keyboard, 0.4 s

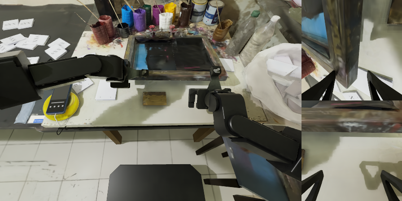R 203 447 280, 1 77 64, 100 0 -1, 97. L -115 443 374, 0 85 53, 0 53 -85, 55. Base. Camera 527, 0 86 50, 100 0 0

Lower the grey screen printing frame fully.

R> z3 L> f36 s4 k2 x1
